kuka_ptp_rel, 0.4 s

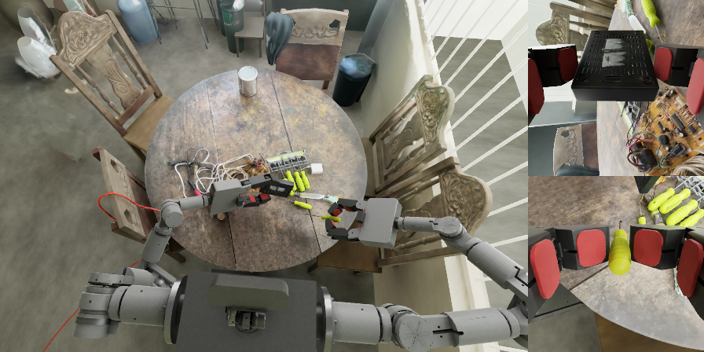R joints 10 10 133 102 -34 39 -95, 372 -278 144, 19 70 -69, 95 -30 -4, 2. L joints -92 -95 117 -115 -40 63 120, 499 -39 122, 37 -86 -35, -25 26 -93, 74. Camera 28 -24 1317, 40 2 -91, 8 -100 1

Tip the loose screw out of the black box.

R: PTP_REL {A1 14.21, A2 11.07, A3 -6.31, A4 2.53, A5 -12.25, A6 -6.88, A7 31.99}
R: GRIP(0.0)
L: PTP_REL {A1 3.22, A2 0.23, A3 -5.55, A4 -0.07, A5 -11.32, A6 8.58, A7 -16.93}
L: GRIP(62.3)
